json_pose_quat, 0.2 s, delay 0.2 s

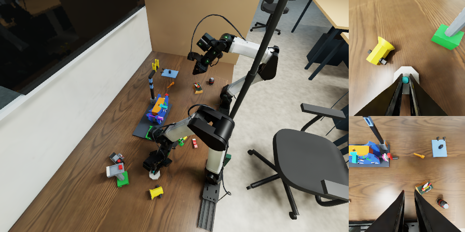R 236 -273 226, 51 -5 -86, 0 -100 6, 20. L 282 310 32, 20 68 -71, 95 -31 -3, 12. Camera 117 508 782, 19 -59 -79, -95 -31 0
{"right": {"position": [0.236, -0.273, 0.226], "rotation": [0.028, 0.964, 0.009, 0.265], "gripper": 0.020}, "left": {"position": [0.282, 0.310, 0.032], "rotation": [0.236, -0.753, -0.536, -0.301], "gripper": 0.012}}

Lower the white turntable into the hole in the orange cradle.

{"right": {"position": [0.236, -0.272, 0.227], "rotation": [0.028, 0.964, 0.010, 0.265]}, "left": {"position": [0.287, 0.308, 0.075], "rotation": [0.226, -0.749, -0.540, -0.310], "gripper": 0.000}}
